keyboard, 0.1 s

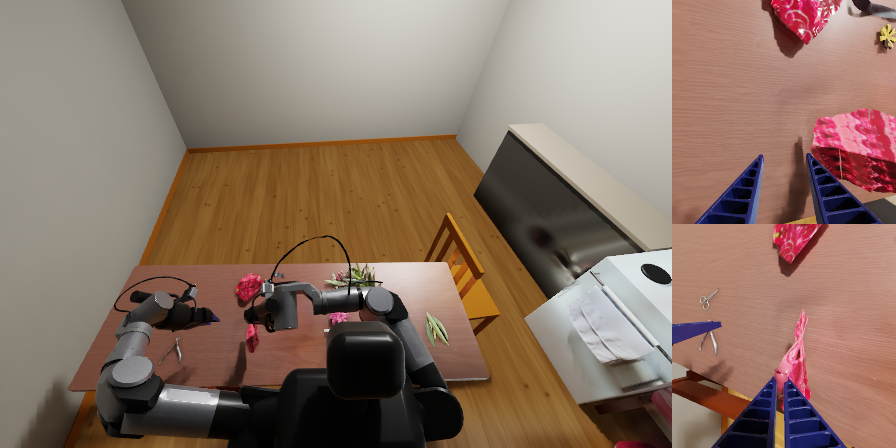R -267 961 392, -52 81 26, 86 49 18, 8. L -448 1029 412, 31 89 32, 92 -37 13, 40. Camera 1168, 2 74 67, 100 -2 0

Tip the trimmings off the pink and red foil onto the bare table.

R> d12 f7 w2 l1 x8
